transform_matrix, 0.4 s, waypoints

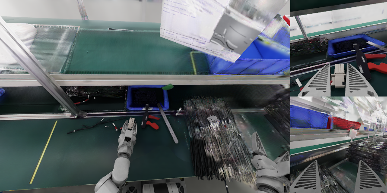R 254 -500 293, 70 -70 -14, -71 -70 0, 119. L 471 185 83, 91 -12 -40, -19 -97 -14, 49. Camera 160 149 830, 58 -8 -81, -6 -100 6
right matrix: 0.103 -0.711 0.695 0.254 -0.100 -0.703 -0.704 -0.500 0.990 0.003 -0.144 0.293; gripper: 0.119
left matrix: 0.372 -0.192 0.908 0.471 -0.208 -0.971 -0.120 0.185 0.905 -0.144 -0.401 0.083; gripper: 0.049

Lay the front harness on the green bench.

right matrix: 0.104 -0.712 0.695 0.254 -0.101 -0.702 -0.705 -0.499 0.989 0.003 -0.145 0.293
left matrix: 0.380 -0.193 0.905 0.461 -0.207 -0.971 -0.120 0.186 0.901 -0.142 -0.409 0.088; gripper: 0.050
